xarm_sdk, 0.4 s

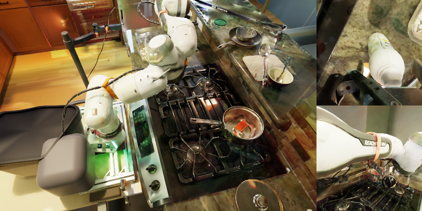R 464 499 360, -1 0 -100, -52 86 1, 77. Camera 144 -530 1105, 12 58 -80, 98 -20 0
arm.set_servo_cartesian([463.9, 499.3, 360.0, 179.6, -0.4, -148.9])
arm.set_gripper_position(747)

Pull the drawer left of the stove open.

arm.set_servo_cartesian([464.1, 499.0, 362.5, 179.9, -0.3, -148.9])
arm.set_gripper_position(745)
